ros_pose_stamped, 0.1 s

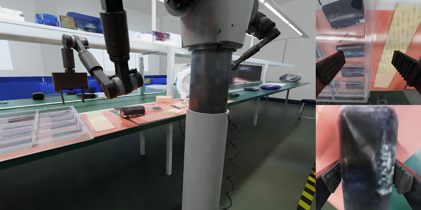R 329 -676 28, 18 20 -96, 74 -67 0, 60. L 473 439 97, 0 0 -100, 0 -100 0, 80. Camera -361 573 237, 76 -61 -21, -63 -78 0
right_pose: {position: {x: 0.3292, y: -0.6759, z: 0.0285}, orientation: {x: -0.905, y: -0.404, z: -0.123, w: 0.053}}
right_gripper: {position: 0.0601}
left_pose: {position: {x: 0.4733, y: 0.4393, z: 0.0973}, orientation: {x: 1.000, y: 0.002, z: -0.001, w: 0.002}}
left_gripper: {position: 0.0800}

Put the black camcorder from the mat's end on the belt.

right_pose: {position: {x: 0.3289, y: -0.6758, z: 0.0412}, orientation: {x: -0.905, y: -0.404, z: -0.123, w: 0.053}}
right_gripper: {position: 0.0528}
left_pose: {position: {x: 0.4732, y: 0.4395, z: 0.0972}, orientation: {x: 1.000, y: 0.001, z: -0.002, w: 0.002}}
